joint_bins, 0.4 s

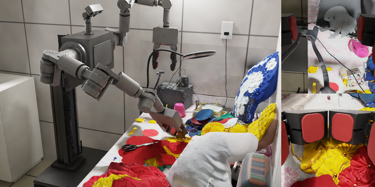R joints -14 75 144 53 -25 26 -77, 579 -29 11, 21 59 -78, 94 -33 1, 1. L joints -79 108 -79 90 -21 83 -84, 354 436 289, -1 -3 -100, 100 3 -1, 106. Camera 939 -1679 890, -32 88 -34, 94 34 0

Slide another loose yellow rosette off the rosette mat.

128 132 125 129 128 124 132 0 128 128 128 128 128 128 128 255
